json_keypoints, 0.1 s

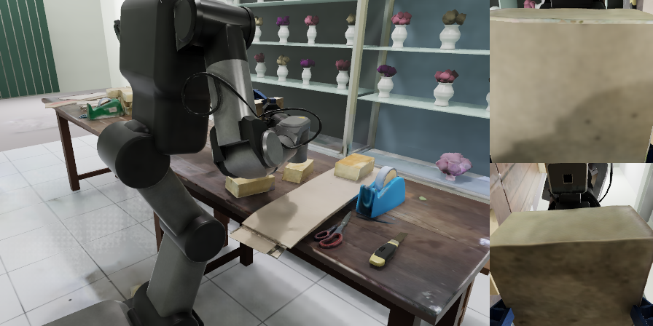R 316 39 235, 29 96 0, 0 0 100, 81. L 343 55 237, 0 -100 0, 1 0 -100, 82. Camera -419 -903 514, 54 77 -36, 82 -57 0
{"right": {"points": [280.7, -76.2, 235.0, 315.6, 38.8, 184.7, 315.7, 38.5, 285.8]}, "left": {"points": [343.0, 174.9, 236.5, 343.7, 54.8, 185.6, 342.9, 54.9, 287.8]}}

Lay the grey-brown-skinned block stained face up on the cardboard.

{"right": {"points": [281.3, -75.3, 236.2, 316.4, 39.4, 206.0, 316.1, 39.5, 266.3]}, "left": {"points": [342.9, 174.8, 235.9, 343.6, 54.7, 186.9, 342.8, 54.9, 285.3]}}
